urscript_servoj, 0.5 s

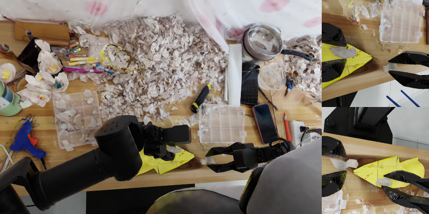R joints 40 -42 6 -142 33 24 73, 151 -156 62, -5 47 -88, 100 9 0, 26. L joints -14 40 -59 -129 -1 54 -46, 192 -33 36, -15 -61 -78, -99 8 13, 25. Camera 151 200 860, 23 -23 -95, -5 -97 22
servoj([0.6977, -0.7265, 0.1064, -2.4808, 0.5772, 0.4215, 1.2688]) # right
rq_move(184) # right
servoj([-0.2364, 0.6949, -1.0319, -2.2458, -0.0125, 0.9499, -0.7945]) # left
rq_move(185) # left

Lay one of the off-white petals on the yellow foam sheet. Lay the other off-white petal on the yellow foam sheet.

rq_move(191) # right
servoj([-0.2001, 0.6895, -1.0269, -2.2073, -0.0136, 0.9220, -0.7661]) # left
rq_move(143) # left
